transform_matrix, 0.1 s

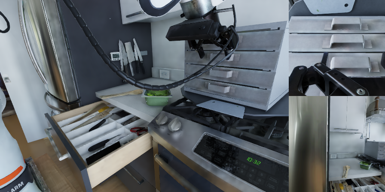R 601 -307 275, 57 -8 -82, 16 99 1, 88. Camera 60 -500 339, 66 67 -33, 69 -72 -7
matrix: -0.805 0.156 0.572 0.601 0.133 0.988 -0.081 -0.307 -0.578 0.011 -0.816 0.275; gripper: 0.088

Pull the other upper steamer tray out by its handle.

matrix: -0.793 0.156 0.589 0.613 0.122 0.988 -0.096 -0.310 -0.597 -0.004 -0.802 0.274
